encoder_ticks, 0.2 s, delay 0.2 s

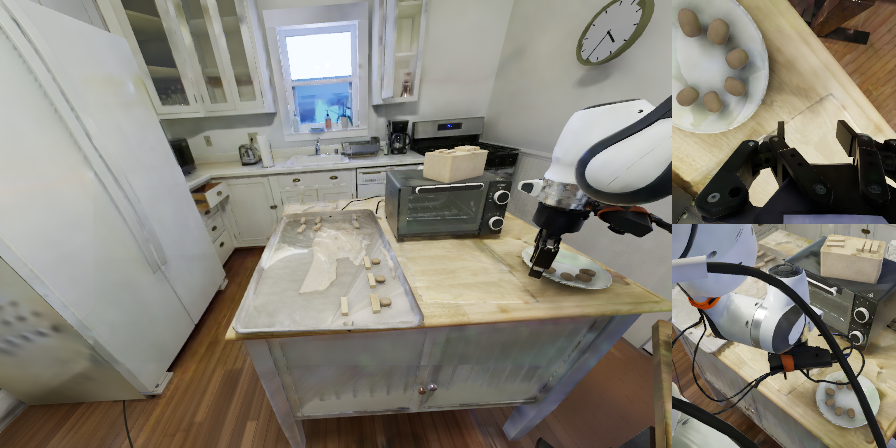R joints -29 -8 7 -166 -2 157 -29, 316 -126 68, -1 0 -100, -17 99 0, 59. Camera 298 483 428, 71 -53 -47, -63 -78 -7
1719,1959,2128,163,2026,3838,1715,59

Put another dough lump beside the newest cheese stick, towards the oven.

1641,1957,2052,157,2007,3849,1649,59
